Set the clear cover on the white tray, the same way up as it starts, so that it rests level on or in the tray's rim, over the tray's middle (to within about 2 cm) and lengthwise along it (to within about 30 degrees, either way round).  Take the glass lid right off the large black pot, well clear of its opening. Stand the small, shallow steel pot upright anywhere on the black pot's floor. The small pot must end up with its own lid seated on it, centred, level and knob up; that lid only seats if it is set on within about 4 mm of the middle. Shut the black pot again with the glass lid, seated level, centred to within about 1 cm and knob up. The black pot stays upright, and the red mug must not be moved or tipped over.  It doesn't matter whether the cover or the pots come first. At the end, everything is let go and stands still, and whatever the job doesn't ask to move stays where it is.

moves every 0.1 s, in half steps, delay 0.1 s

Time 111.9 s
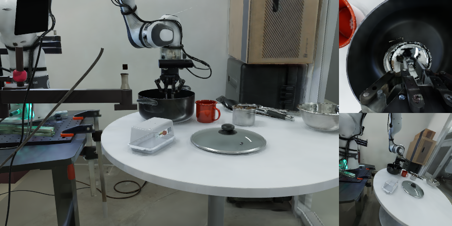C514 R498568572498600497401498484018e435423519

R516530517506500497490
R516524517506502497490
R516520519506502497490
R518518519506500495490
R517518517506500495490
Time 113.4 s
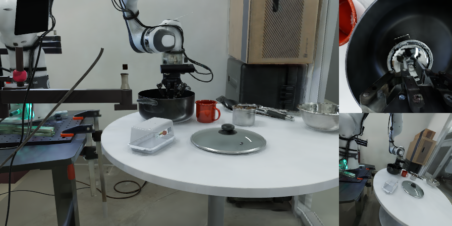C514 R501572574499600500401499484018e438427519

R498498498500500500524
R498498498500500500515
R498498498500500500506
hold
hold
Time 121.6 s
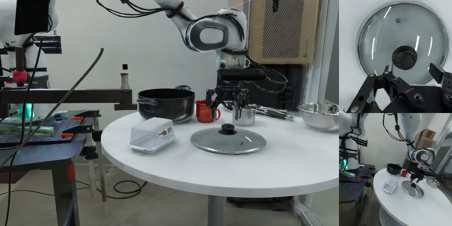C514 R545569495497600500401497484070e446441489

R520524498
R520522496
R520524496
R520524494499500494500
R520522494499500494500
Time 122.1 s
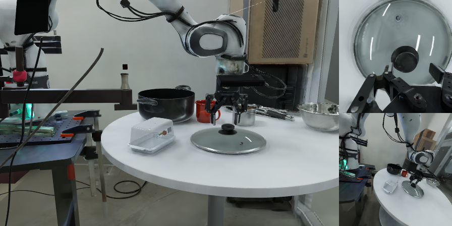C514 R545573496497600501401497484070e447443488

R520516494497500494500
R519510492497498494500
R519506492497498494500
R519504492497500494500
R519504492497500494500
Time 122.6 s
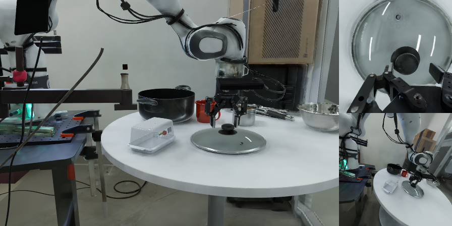C514 R545575496497600501401498484070e448445488

R516504495
R512504499
R506502501
hold
hold
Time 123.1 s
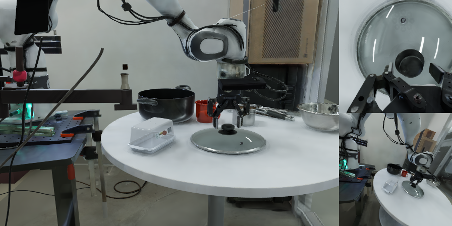C514 R547575495500600500401500484070e449445489

hold
hold
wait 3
R498500502502500500460
R498500502502500500460
R498500502502500500460
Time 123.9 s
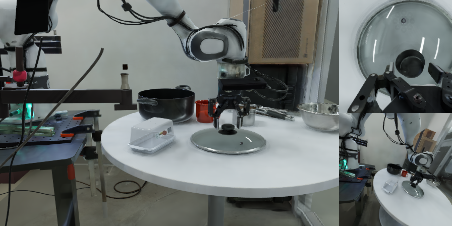C514 R548575495500600500401500484062e449445489

R498500502502500500460
R498500502502500500460
R498500502502500500460
R498500502502500500460
R498500502502500500460
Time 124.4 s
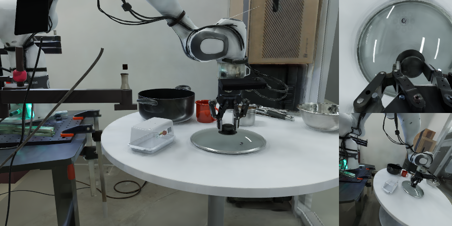C514 R548575495500600500401500484044e449445489

hold
hold
hold
hold
R491476509
R481452516
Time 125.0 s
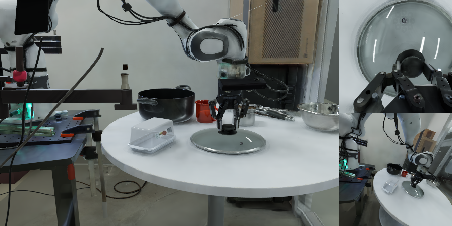C514 R548575495500600500401500484044e448445489

R469412533
R458374546
R450342552
R455366536494500503490
R445362535492500505490
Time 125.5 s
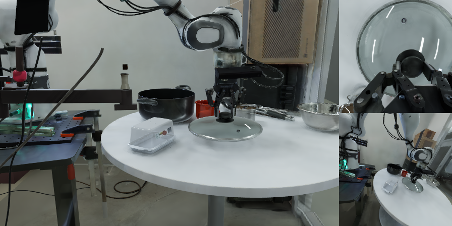C514 R546564503502600504401502483044e444437491

R436370544492502505490
R429370558492504505490
R424388569492504505490
R420408571492504505490
R421428567492504505490
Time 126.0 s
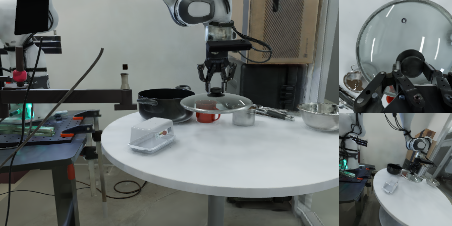C514 R538546515501600504402502482044e434425496

R423448565492504505490
R425458567490504503490
R430464568490504501490
R432464572492504499490
R436464574494506497490
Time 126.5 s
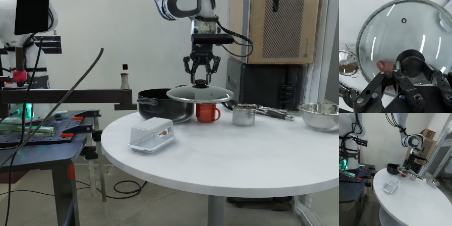C514 R526543529498600503402499482044e427418502

R440462571494506497490
R458464546494506497490
R458464546492504495490
R458464550494504495490
R451466562494504495490
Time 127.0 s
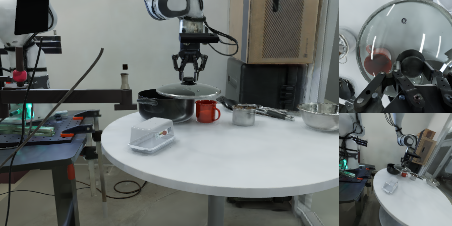C514 R516542543497600503402498482044e423414507

R462466547494504495490
R460468552494504495490
R459470556494506495490
R453472564494506495490
R466472549494504495490
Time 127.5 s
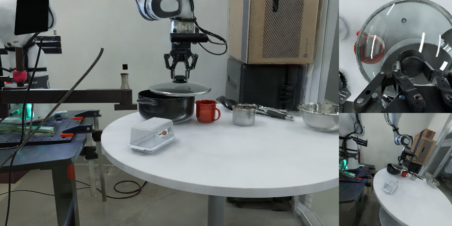C514 R508542554497600503402498482044e420412511

R466474549494504495490
R468474547495504492490
R470476547495504492490
R470478543495504494490
R477476534494504495490
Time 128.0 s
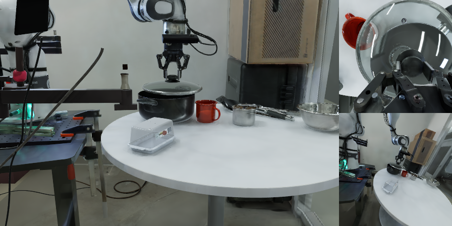C514 R501543565497600503402497482044e418411514

R484476525494504495490
R490474521495504492490
R491474517495504492490
R493474515495504492490
R493474513493504493490
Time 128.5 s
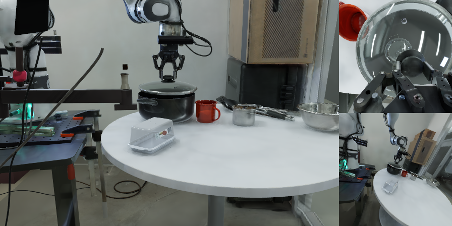C514 R497544570496600503402497482044e418411516

R493474513493504493490
R493474515493504493490
R497472510493504493490
R501472506493502493490
R506470499493502493490
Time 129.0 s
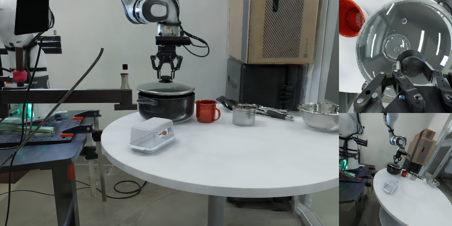C514 R494545573496600503402497483044e418411516

R508470497493502493490
R508470497493502493490
R508470497493502493490
R506474497493502493490
R502480496495502494490
